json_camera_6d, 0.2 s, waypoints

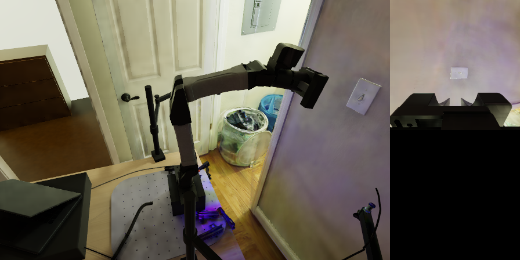R 410 -158 713, 97 11 21, -21 85 49, 28. Camera 771, 0 -78 -62
{"arm": {"position": [0.410, -0.158, 0.713], "rotation": [0.126, 0.517, -0.847, -0.207, 0.848, 0.487], "gripper": 0.028}}

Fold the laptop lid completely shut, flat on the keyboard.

{"arm": {"position": [0.335, -0.144, 0.644], "rotation": [-0.101, 0.444, -0.890, -0.218, 0.864, 0.455], "gripper": 0.022}}
